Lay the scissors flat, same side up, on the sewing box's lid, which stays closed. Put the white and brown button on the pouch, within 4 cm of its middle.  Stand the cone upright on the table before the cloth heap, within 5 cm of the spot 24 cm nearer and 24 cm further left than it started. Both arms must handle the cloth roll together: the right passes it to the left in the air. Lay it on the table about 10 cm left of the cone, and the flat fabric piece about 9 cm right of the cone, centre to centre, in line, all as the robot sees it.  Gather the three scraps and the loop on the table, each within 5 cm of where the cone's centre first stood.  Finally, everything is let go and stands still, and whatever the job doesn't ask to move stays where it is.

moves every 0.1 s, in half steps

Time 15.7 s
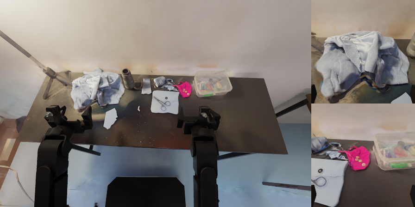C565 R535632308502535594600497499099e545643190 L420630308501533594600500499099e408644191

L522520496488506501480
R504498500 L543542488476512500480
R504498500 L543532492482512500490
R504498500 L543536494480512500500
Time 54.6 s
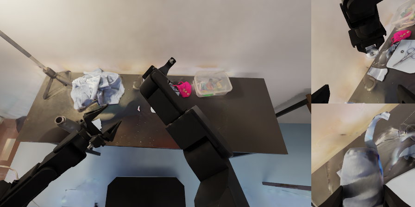C565 R497644349495582557577539449039e542605267 L461618296564509576552568448071e366620216

R495486486497466484500
R491488485497464484500
R493486485497466486500
R495486486497466486500
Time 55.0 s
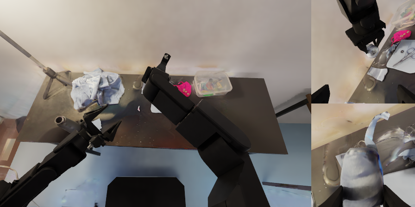C565 R495641346490585552591529470039e549596270 L461618296564509576552568448071e366620216

R493486485499466486500
R495488486499466484500
R493488485497464486500
R495486488499466486500
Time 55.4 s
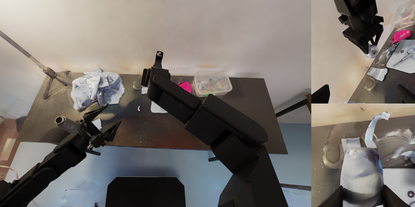C565 R493639343486587547598519494039e555589272 L461618296564509576552568448071e366620216

R499484488499466486500
R495488484499466486500
R497488486499466486500e516480501
R495488486499466488500e514482499
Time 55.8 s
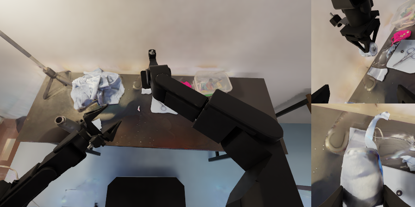C565 R492636340483589543597509520039e558582273 L461618296564509576552568448071e366620216

R495490486499468490500
R497488486499466488500
R497486490501466488500
R495488488501466488500
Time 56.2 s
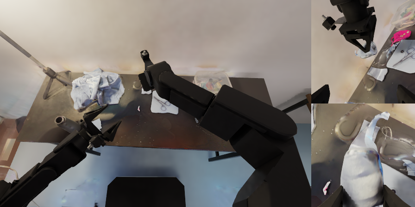C565 R491634337480591537589502545039e561577274 L461618296564509576552568448071e366620216

R495490486499466488500
R497488488499466488500
R499486490501468488500
R501488492501468488500
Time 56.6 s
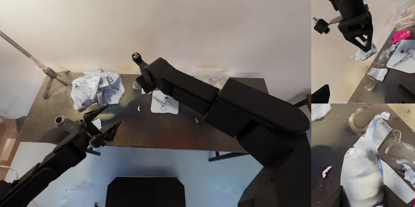C565 R489631334478592531574495567039e562571275 L461618296564509576552568448071e366620216

R501490490501468488500e504488500
R501490492501468488500e502490500
R499490492499468492500
R500484498501470492500
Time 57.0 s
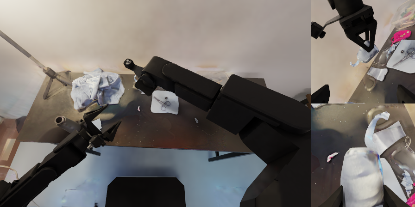C565 R487629330478594525552490585039e562568275 L461618296564509576552568448071e366620216

R504482500503470490500
R502490496503470490500
R501494494501470490500
R499492494501468490500
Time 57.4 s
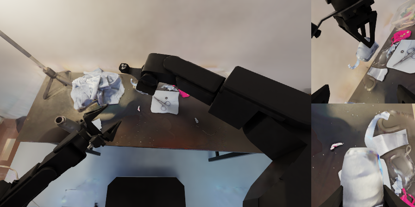C565 R487626327479596521528486595039e562563276 L461618296564509576552568448071e366620216

R494488496501468490500
R491486493501466492500
R483488493503464492500
R481488492503466492500e477490510
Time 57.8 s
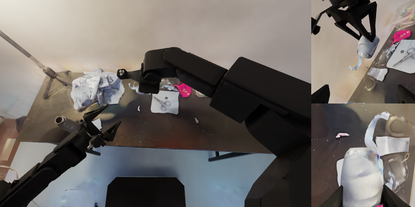C565 R488624325481597516501483599039e560558277 L461618296564509576552568448071e366620216

R481488490501466492500e475492510
R479488490501466494500
R476480494502464496500
R475478492502464496500
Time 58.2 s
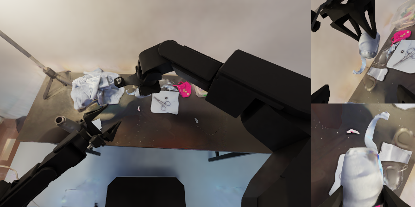C565 R486622322483598512473484595039e557555279 L461618296564509576552568448071e366620216

R475482488501466494500
R470486479501466494500
R466486475501466494500
R472490480500478496500
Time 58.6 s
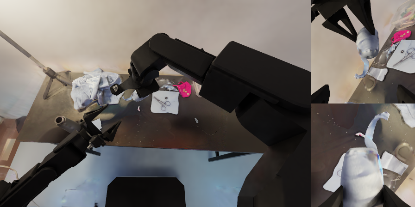C565 R484619318485599508452485587038e553552280 L461618296564509576552568448071e366620216

R471494484502490500500
R472498480500492500500
R472500476498492500500
R472498478498494502500
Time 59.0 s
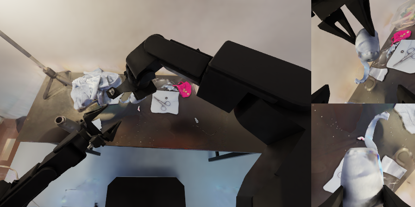C565 R482619315486599508449485585038e552552280 L461618296564509576552568448071e366620216

R472496480
R473496482
R474496480500494500500
R474498480498494500500
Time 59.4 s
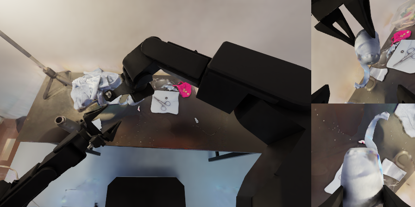C565 R480618313486599509448485584038e552551280 L461618296564509576552568448071e366620216

R475498484498494500500
R481498490
R485498493
R485498493e494510501
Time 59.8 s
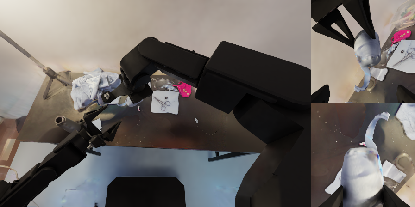C565 R479618313487599509447486584038e551551281 L461618296564509576552568448071e366620216

R485500493
R481500492498498506500
R483502493
R492502495
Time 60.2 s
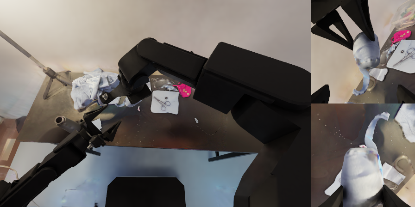C565 R478618312486599508447485584038e550552281 L461618296564509576552568448071e366620216

hold
hold
hold
hold
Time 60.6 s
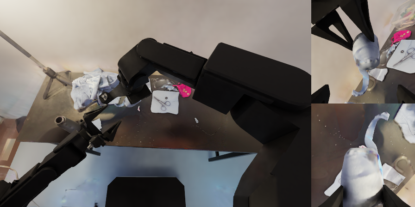C565 R477618312485599508447485584038e550552281 L461618296564509576552568448071e367620217

hold
L519504516
L535508533
L544512544
L537520541
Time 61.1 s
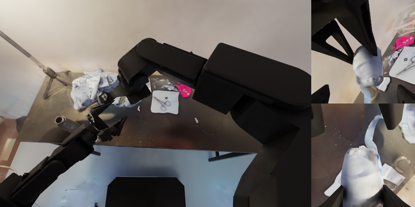C565 R477618312485599508447485584038e550552281 L467617301565507576552568449071e372623221

L520522528
L516518523
L516516523
L518514524
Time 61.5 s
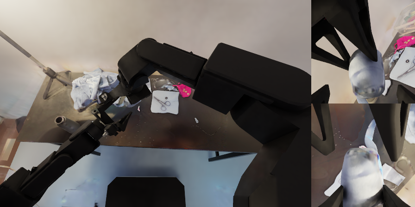C565 R477618312485599508447485584038e550552281 L471618305565507576552568449071e376624225

L513512517
L511514513
L511514515
L513512517
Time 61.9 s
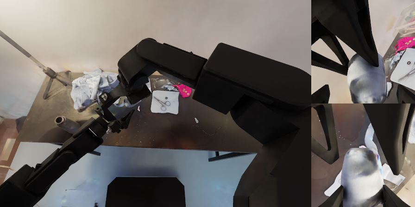C565 R477618312485599508447485584038e550552281 L472618307565508576552568449071e378624227

L513512517
L513514515
L511514513
L507510509
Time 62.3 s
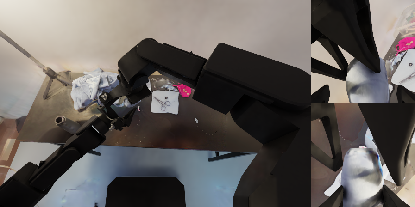C565 R477618312485599508447485584038e550552281 L474619309565508576552568449071e380625229

L504510504
L504510504
L504510504
L504510504
L502508502
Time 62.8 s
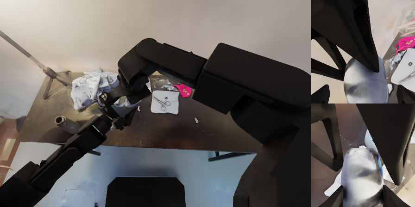C565 R477618312485599508447485584038e550552281 L474620310564508576552568448071e380625229

L502504500
hold
hold
L500502500500500500495
L500500500500500500495
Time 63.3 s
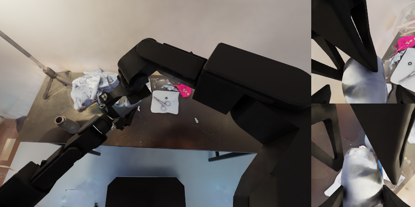C565 R477618312485599508447485584038e550552281 L474620310564509576552568448067e380625229

L500500500500500500491
L500500500500500500491
L500500500500500500491
L500500500500500500491
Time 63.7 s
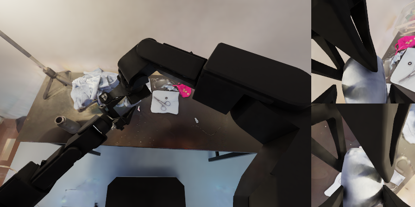C565 R477618312485599508447485584038e550552281 L474620310564509576552568448053e380625229

L500500500500500500491
L500500500500500500491
L500500500500500500491
L500500500500500500491
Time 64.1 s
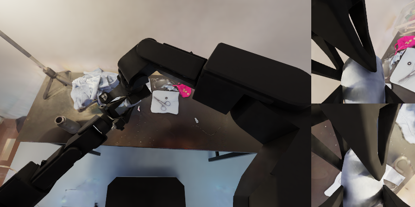C565 R477618312485599508447485584038e550552281 L474620310564509576552568448039e380625229

L498500502500500500491
L498500502500500500491
L498498502500500500491
L498498502500500500495
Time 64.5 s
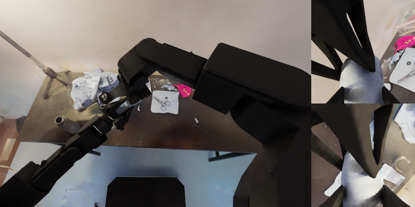C565 R477618312485599508447485584038e550552281 L475620310565509576551568448034e380625229

L498498502500500500495
L498498502500500500495
L498500502500500500505
L498500500
hold
R500500500500500500528
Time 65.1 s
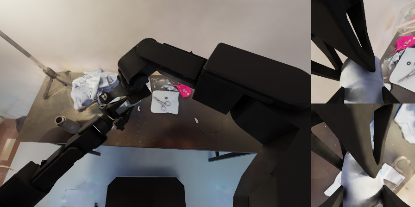C565 R477618312485599508447485584043e550552281 L475620310565509576551568448034e380625229

R500500500500500500528
R500502500500500500517
hold
hold
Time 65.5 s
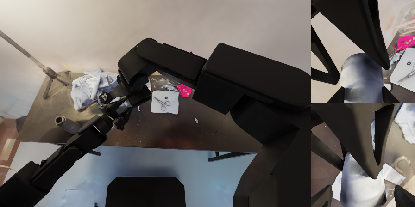C565 R477618312485599508447485584065e550552281 L475620310565509576551568448034e380625229

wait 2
R504478498
R506458497
R512440501
R517432507
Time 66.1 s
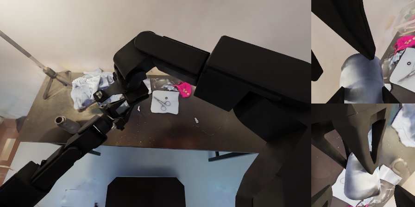C565 R476610310483598507446485583065e551548280 L475620310565509576551568448034e380625229

R523448508 L470500495494494498500
R528464506 L441500491488488495500
R526468504 L419498485488486497500
R522474506 L447502484492492497500
